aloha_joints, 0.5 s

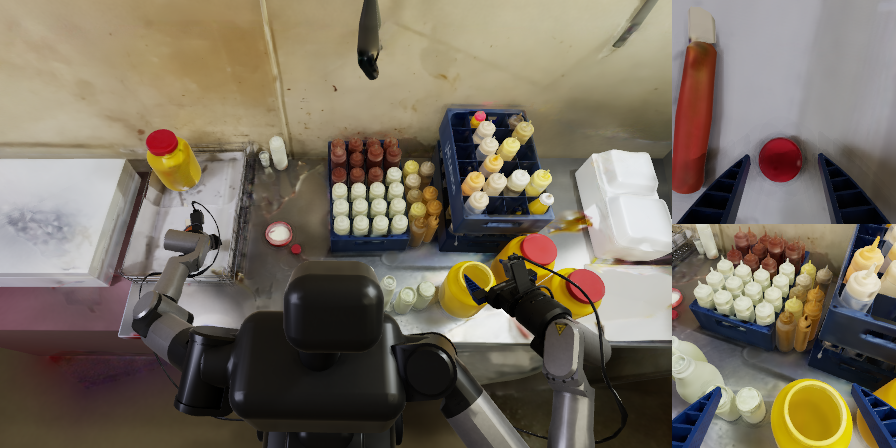R joints 62 -49 -71 -129 56 -57 43, 243 -421 401, 76 29 -59, 38 -92 3, 102. L joints -31 50 -26 -61 -133 -51 -111, 482 445 45, 41 11 -91, 26 -97 0, 53. Camera -106 -34 1343, 46 0 -89, 0 -100 0
[-0.539, 0.869, -0.455, -1.061, -2.327, -0.892, -1.943, 0.52, 1.087, -0.848, -1.233, -2.255, 0.984, -0.992, 0.746, 1.00]

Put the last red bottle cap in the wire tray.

[-0.511, 1.083, -0.375, -1.547, -2.264, -1.218, -2.130, 0.57, 1.087, -0.848, -1.233, -2.255, 0.984, -0.992, 0.746, 1.00]
